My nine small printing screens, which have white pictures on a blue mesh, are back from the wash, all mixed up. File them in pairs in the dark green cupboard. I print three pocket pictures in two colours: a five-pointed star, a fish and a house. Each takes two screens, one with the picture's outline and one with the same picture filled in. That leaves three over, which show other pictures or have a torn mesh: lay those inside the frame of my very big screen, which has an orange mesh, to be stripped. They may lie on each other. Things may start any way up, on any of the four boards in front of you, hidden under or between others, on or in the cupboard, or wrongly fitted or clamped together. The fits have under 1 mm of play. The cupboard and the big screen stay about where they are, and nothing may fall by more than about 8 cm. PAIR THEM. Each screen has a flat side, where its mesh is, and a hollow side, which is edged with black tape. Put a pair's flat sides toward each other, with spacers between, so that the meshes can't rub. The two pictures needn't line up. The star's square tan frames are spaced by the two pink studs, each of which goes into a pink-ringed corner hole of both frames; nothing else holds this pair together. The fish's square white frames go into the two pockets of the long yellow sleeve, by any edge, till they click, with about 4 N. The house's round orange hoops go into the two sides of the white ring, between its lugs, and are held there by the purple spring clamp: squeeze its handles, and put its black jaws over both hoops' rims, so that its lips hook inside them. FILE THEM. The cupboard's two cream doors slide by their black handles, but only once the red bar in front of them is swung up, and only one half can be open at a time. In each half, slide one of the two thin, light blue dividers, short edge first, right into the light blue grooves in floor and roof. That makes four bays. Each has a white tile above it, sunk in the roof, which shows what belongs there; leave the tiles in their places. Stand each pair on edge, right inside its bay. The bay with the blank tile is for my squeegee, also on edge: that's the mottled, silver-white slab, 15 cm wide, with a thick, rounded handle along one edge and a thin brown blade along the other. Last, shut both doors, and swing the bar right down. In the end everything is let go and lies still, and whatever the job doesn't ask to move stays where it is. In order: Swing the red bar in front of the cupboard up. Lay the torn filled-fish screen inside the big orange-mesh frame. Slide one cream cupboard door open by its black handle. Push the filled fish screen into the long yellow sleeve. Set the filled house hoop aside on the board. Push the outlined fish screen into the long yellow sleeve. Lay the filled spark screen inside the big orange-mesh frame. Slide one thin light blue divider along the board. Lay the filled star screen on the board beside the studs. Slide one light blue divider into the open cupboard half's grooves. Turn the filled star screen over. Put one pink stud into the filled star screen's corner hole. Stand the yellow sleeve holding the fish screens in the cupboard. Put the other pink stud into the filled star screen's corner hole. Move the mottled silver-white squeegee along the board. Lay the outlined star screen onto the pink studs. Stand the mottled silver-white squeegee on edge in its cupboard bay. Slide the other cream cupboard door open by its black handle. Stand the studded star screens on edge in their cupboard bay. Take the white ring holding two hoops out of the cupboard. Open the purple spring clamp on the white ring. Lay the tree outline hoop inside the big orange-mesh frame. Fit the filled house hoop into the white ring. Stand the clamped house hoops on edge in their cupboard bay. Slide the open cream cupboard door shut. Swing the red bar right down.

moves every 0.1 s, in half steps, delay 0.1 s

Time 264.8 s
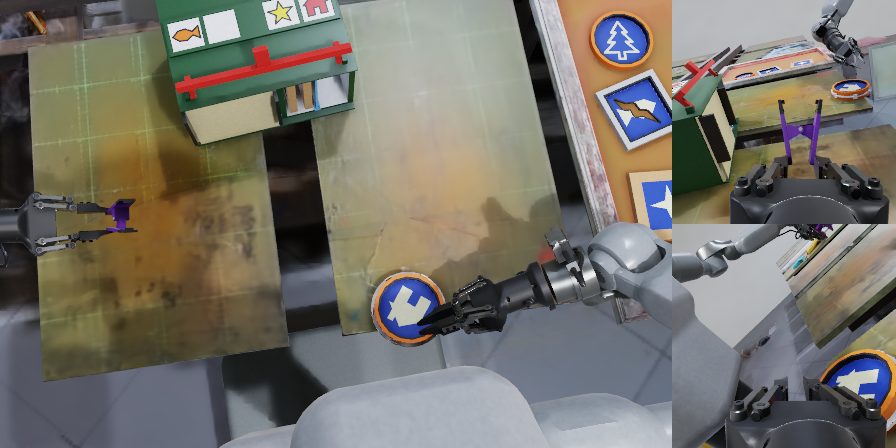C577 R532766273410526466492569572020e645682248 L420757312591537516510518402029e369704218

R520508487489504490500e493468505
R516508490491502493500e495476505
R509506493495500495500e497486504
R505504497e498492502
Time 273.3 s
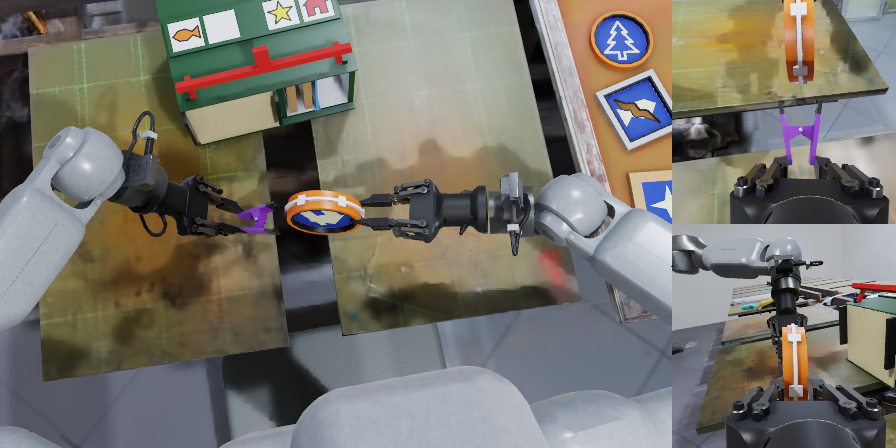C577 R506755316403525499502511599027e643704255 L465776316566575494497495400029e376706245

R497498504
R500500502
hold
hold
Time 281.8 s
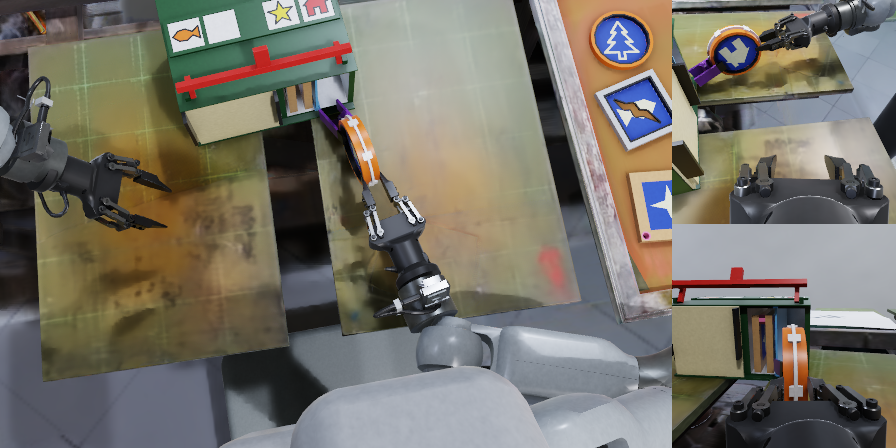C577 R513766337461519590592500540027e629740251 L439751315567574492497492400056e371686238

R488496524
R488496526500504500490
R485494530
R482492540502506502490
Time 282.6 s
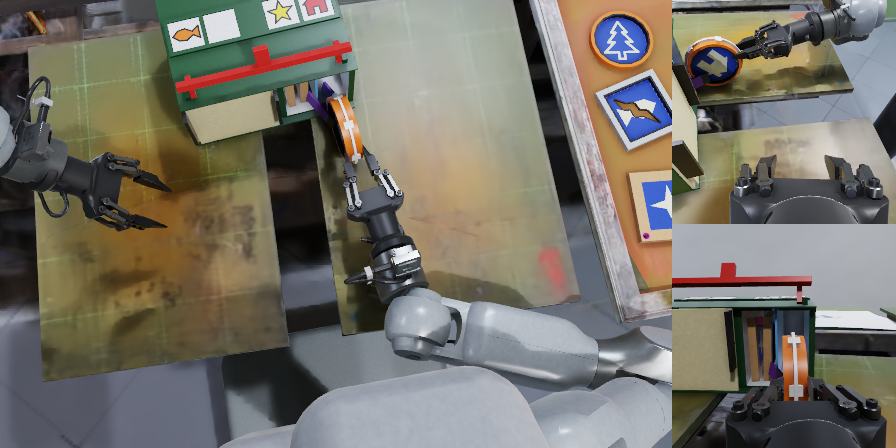C577 R506767350466519592594501534027e618751256 L439751315567574492497492400056e371686238

R486490567504508501490
R500500500500500500490
R500500500
R498500512
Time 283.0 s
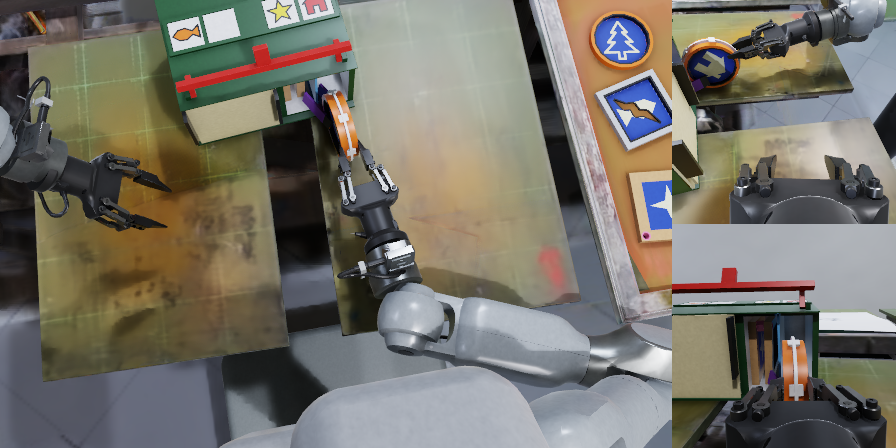C577 R504766351467518593594502533027e615753257 L439751315567574492497492400056e371686238

R497500504
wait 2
R500498498
R503498492
R504496488
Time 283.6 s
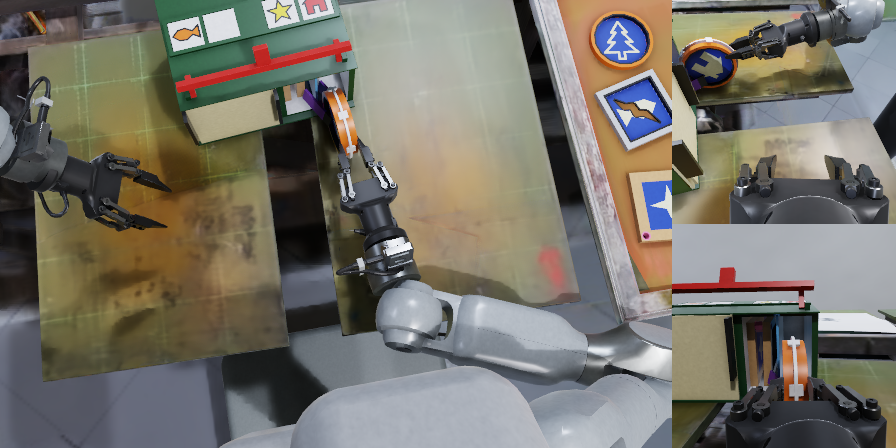C577 R504765351467518593594502533027e615753257 L439751315567574492497492400056e371686238

R504496490
R504496490
R506498489
R506498487
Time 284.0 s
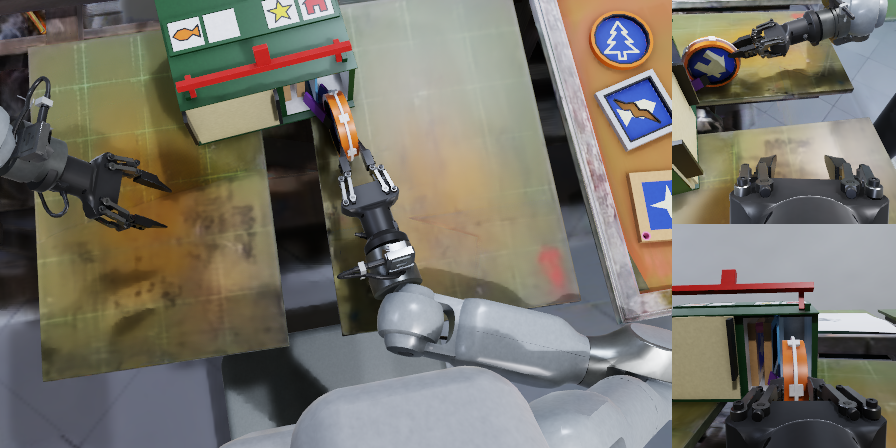C577 R505765349467518593594502533027e616753256 L439751315567574492497492400056e371686238

R506498487500498500490
R505498491
R505498493
R504498488500496500490
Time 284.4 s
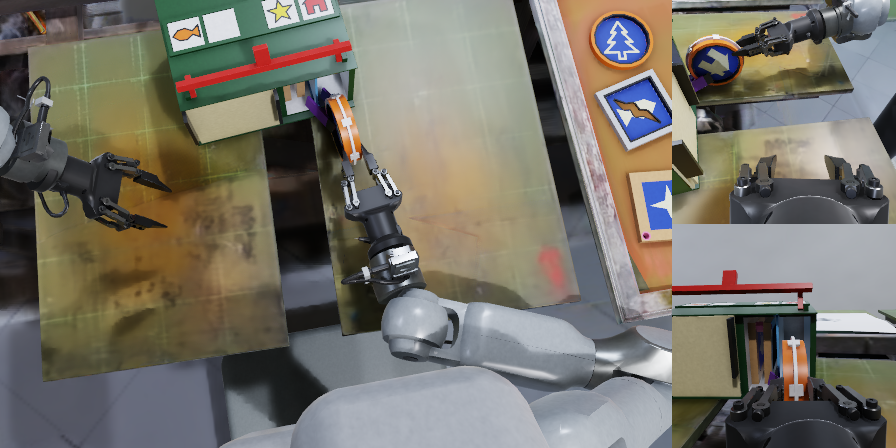C577 R506765348467518592594501534027e617752256 L439751315567574492497492400056e371686238

R504498486
R506498487
R506498489
R506498489500498500490
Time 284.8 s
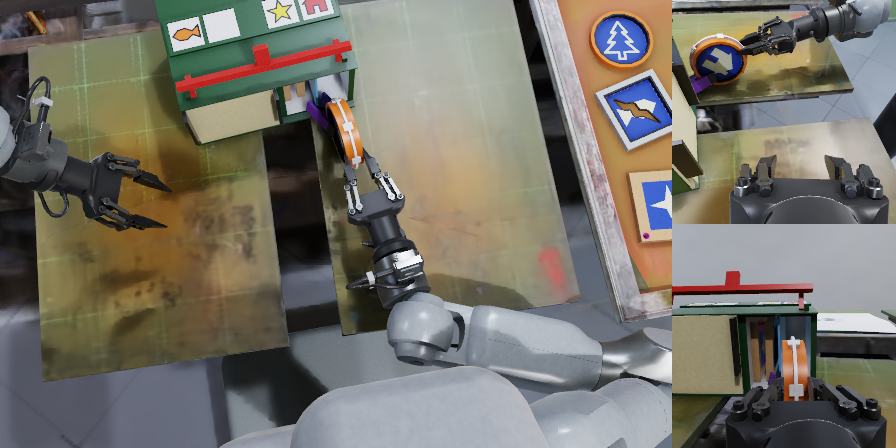C577 R506764346465518592593502535027e620750255 L439751315567574492497492400056e371686238

R506498487500496500490
R506498487
R506498487
R504498488500496500490
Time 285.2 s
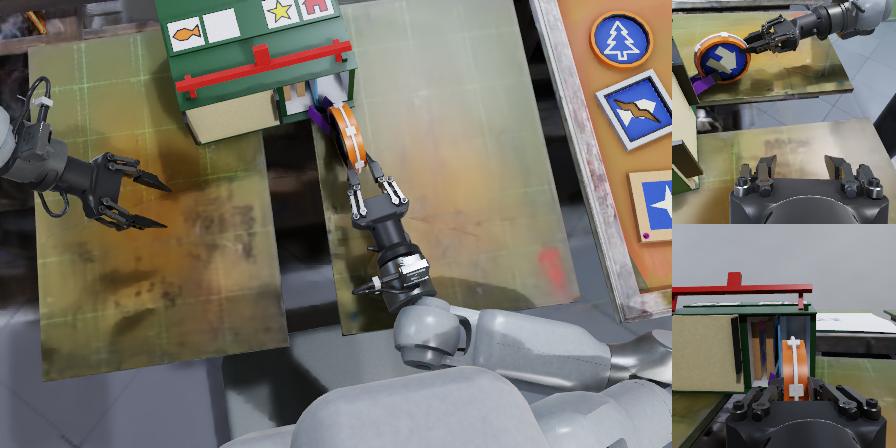C577 R507764344463518591593501537027e622747254 L439751315567574492497492400056e371686238

R506496489
R510496489500496500490
R508496487500494500490
R510498489
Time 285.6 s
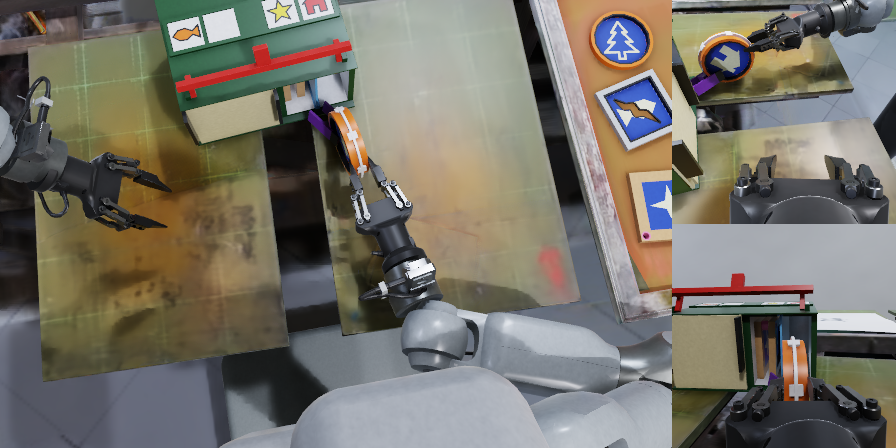C577 R508764342460518590592502540027e625744253 L439751315567574492497492400056e371686238

R510496489500496500490
R508496489500494500490
R507496493
R507496493500496500490
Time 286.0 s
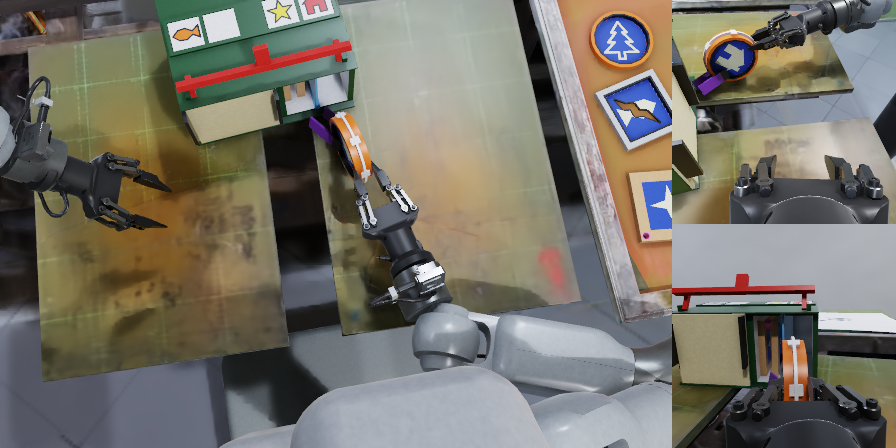C577 R510764340458519589590501543027e628741253 L439751315567574492497492400056e371686238

R507496491502494500490
R510496489
R510498489500496500490
R506496487500494500490
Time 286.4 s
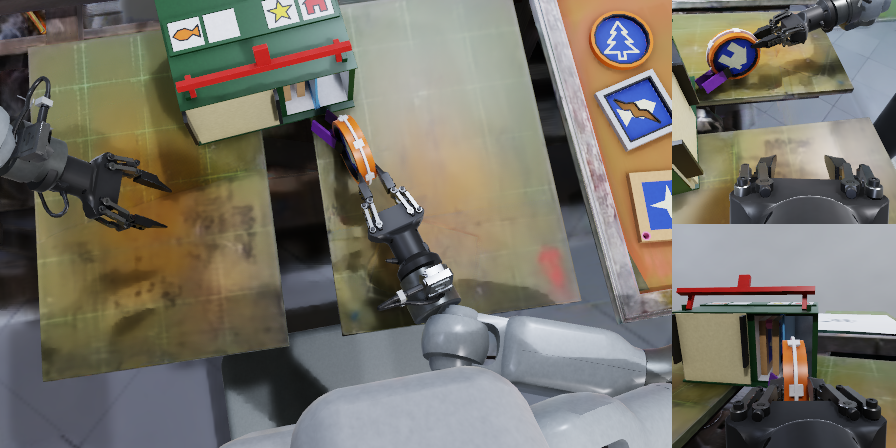C577 R511763338455518587589502546027e631736252 L439751315567574492497492400056e371686238

R510496489500494500490
R510496489500494500490
R507496493
R505498497
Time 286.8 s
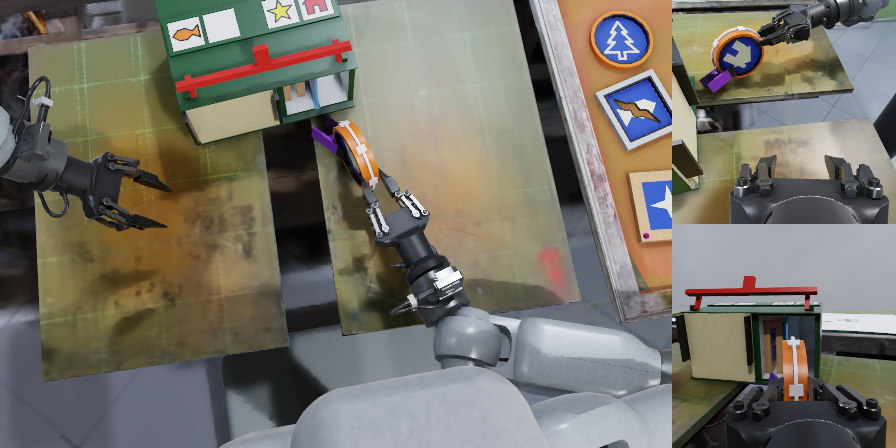C577 R512763337452518586587501549027e634731252 L439751315567574492497492400056e371686238

hold
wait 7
R502498490504496499490 L519506505504504503500
R503496480507494495490 L539512508507508507500
R509502467509492491490 L570518507508512511500
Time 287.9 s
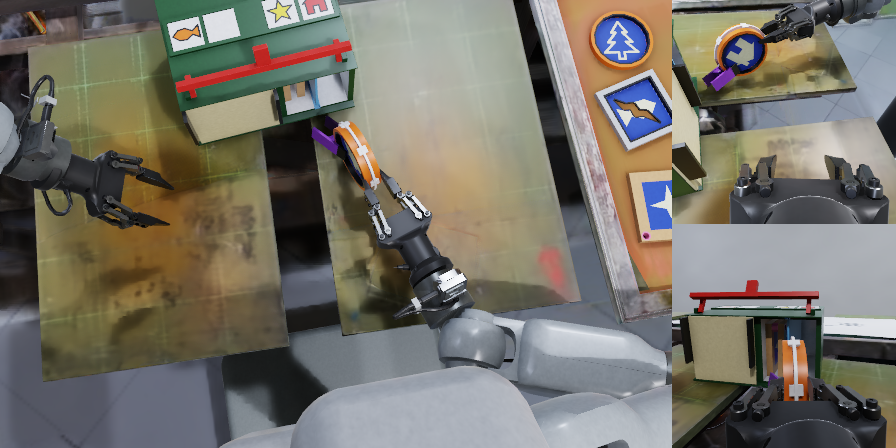C577 R513762335450516585586500550027e636729251 L441752316566575493496494400056e372685240

R510500459513490492490 L586522509512516514500
R516506450514486490490 L600524509514520514500e529470563
R519508444514484486490 L605526512514520516500e537464573
R526512435517482484490 L608528511513520518500
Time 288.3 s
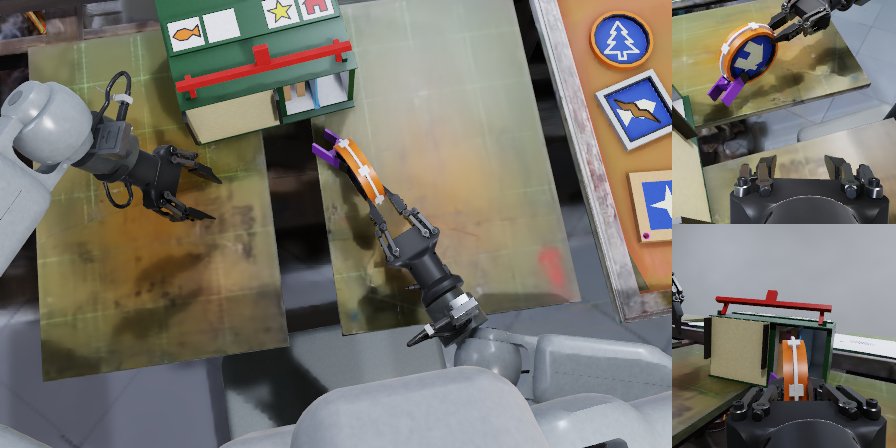C577 R514760327444509582581489557027e639721249 L459757320557582494486502401056e377682250

R529510430519480485490 L609530513513520518500
R530516438515484482490 L607530513513520518500
R529514446512486486490 L604530510514520516500
R523508455510488489490 L590526508512518514500
